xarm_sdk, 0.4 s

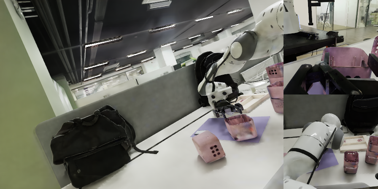R 444 27 97, -84 54 0, 54 84 -1, 65. Camera -83 600 399, 95 -30 -7, -31 -88 -36
arm.set_servo_cartesian([444.3, 26.5, 97.0, -113.5, -89.7, 80.8])
arm.set_gripper_position(662)

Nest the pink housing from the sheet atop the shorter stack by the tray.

arm.set_servo_cartesian([444.5, 27.5, 100.8, -49.1, -89.5, 16.3])
arm.set_gripper_position(648)
